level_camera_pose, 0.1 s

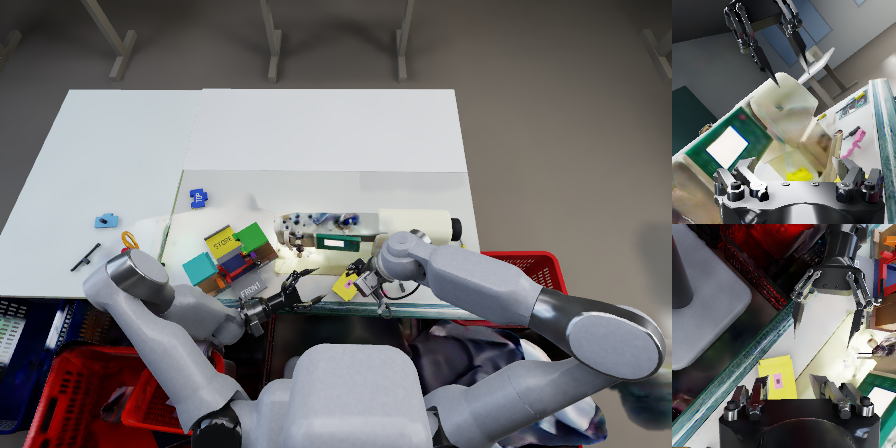R 28 963 285, -33 94 10, -64 -29 71, 45. L -62 1036 312, 88 9 46, 30 65 -70, 84. Camera 1171, -2 90 44, 100 2 0
R507741321467594510436471571045 L485759328588509546530565430084

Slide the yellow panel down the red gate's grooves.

L488768325579518559548543423085
